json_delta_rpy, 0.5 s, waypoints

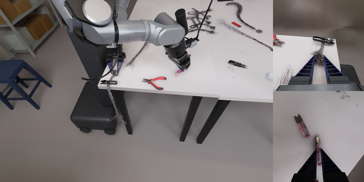R 483 -182 21, 35 30 -89, 63 -77 -1, 15. L 118 -196 10, 5 -85 -53, -100 -6 0, 33. Camera 365 -774 552, -15 63 -76, 99 12 -10

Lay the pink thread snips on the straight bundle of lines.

{"right": {"position": {"x": -68.9, "y": -16.8, "z": 35.0}, "rotation": {"roll": -0.2, "pitch": -0.6, "yaw": -9.7}, "grip": 0.00}, "left": {"position": {"x": -0.1, "y": 0.0, "z": 0.1}, "grip": 0.27}}
